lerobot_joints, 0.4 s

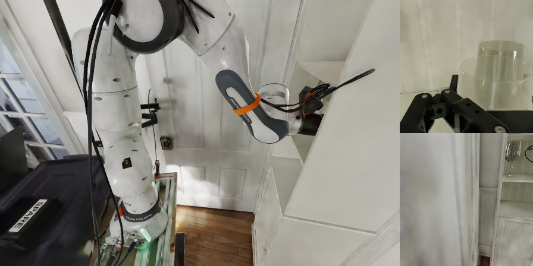R joints 24 4 -13 -130 -134 128 -30, 695 14 89, 91 -40 -3, -40 -92 -1, 80. Camera 187 -360 355, 5 85 -53, 100 -8 -4
{"j1.pos": 23.7, "j2.pos": 3.8, "j3.pos": -13.1, "j4.pos": -129.6, "j5.pos": -133.8, "j6.pos": 128.0, "j7.pos": -29.7, "grip.pos": 90}

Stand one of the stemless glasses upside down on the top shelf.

{"j1.pos": 24.5, "j2.pos": -5.8, "j3.pos": -10.5, "j4.pos": -138.0, "j5.pos": -129.9, "j6.pos": 126.0, "j7.pos": -28.8, "grip.pos": 45}
